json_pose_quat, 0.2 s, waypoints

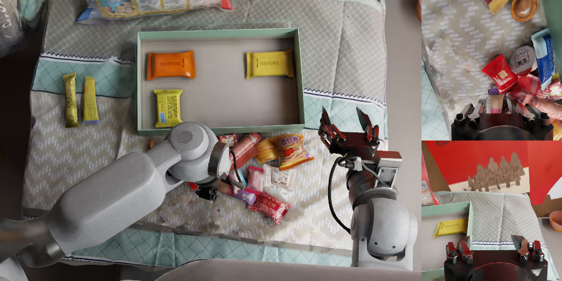R 431 -233 112, 82 12 -56, 6 -99 -12, 69. L 275 -2 12, -4 -19 -98, 97 -25 0, 35. Camera 117 9 1176, 21 1 -98, 7 -100 0
{"right": {"position": [0.431, -0.233, 0.112], "rotation": [0.070, -0.883, 0.001, -0.463], "gripper": 0.069}, "left": {"position": [0.275, -0.002, 0.012], "rotation": [0.061, 0.786, 0.610, -0.074], "gripper": 0.035}}

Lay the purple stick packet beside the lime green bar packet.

{"right": {"rotation": [0.069, -0.884, 0.001, -0.463]}, "left": {"position": [0.274, -0.002, 0.012], "rotation": [0.059, 0.787, 0.610, -0.073]}}
